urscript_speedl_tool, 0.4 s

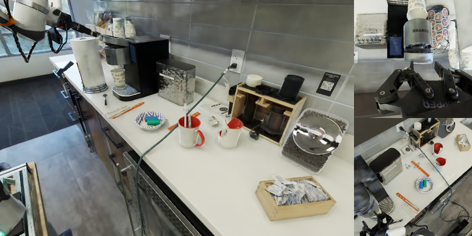R -438 141 1020, 61 47 64, -71 -4 70, 56. Camera 515, 1 54 84, 100 -1 0

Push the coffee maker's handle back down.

speedl(in_tool([0.017, -0.003, -0.026, 0.00, 0.01, 0.00]), a=5)
rq_move(0)
